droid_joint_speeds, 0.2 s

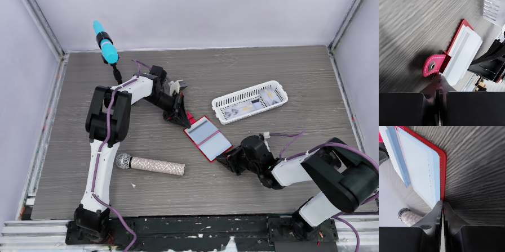R joints 37 89 17 30 0 89, 241 -76 11, 59 46 -67, -53 -41 -75, 0. L joints -18 140 102 -45 52 -11, 375 37 13, -18 -78 -60, -9 -60 80, 0. Camera -166 14 960, 49 2 -87, -1 -100 -2

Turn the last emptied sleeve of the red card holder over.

[0.00, 0.00, 0.00, 0.00, 0.00, 0.00, 1.00, -0.04, -0.06, -0.12, 0.11, 0.00, -0.06, 1.00]
